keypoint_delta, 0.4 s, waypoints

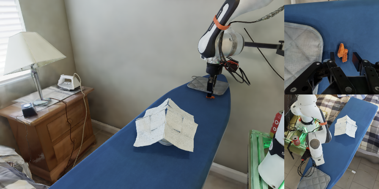R 354 415 887, 0 100 0, -47 0 -88, 40. Camera 429, -1 43 91, 100 1 0

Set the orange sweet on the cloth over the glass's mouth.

R501509498503500505500500497
